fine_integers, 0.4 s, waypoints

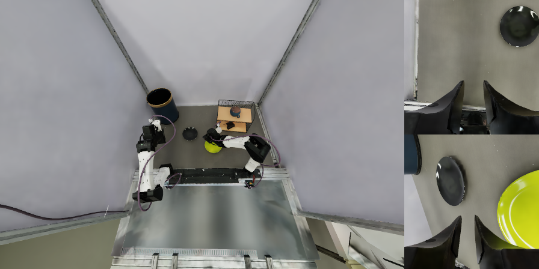R 294 22 91, 67 38 -64, -29 -66 -70, 22. L 209 330 247, 70 7 -71, 9 -100 -1, 32. Camera -171 8 962, 49 4 -87, 0 -100 -4
29422,2246,9141,-22786,7137,-7653,2234,20852,33000,24675,-28689,-1196,-11759,3215

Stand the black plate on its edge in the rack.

29857,10716,3857,-19605,11048,-5914,2164,20843,32978,24677,-28691,-1193,-11759,3116
